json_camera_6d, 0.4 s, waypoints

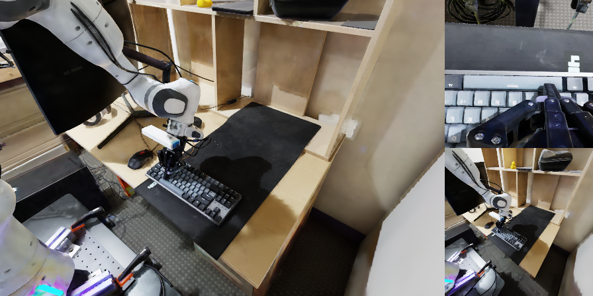R -204 103 800, -29 92 27, -80 -39 46, 0. Camera 643, -1 -76 -65
{"arm": {"position": [-0.204, 0.103, 0.800], "rotation": [-0.529, 0.078, -0.845, -0.797, -0.389, 0.462], "gripper": 0.000}}

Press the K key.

{"arm": {"position": [-0.175, 0.085, 0.772], "rotation": [-0.521, 0.078, -0.850, -0.802, -0.386, 0.456], "gripper": 0.000}}
